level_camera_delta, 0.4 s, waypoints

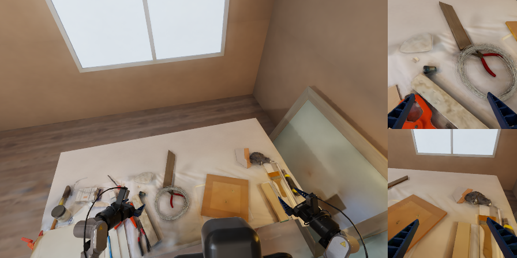R 455 957 454, -43 26 87, 90 -1 44, 101. L -325 1029 445, 34 64 69, 93 -13 -34, 101. Camera 1172, -1 72 69, 100 2 0

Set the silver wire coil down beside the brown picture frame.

L588586597474514526500
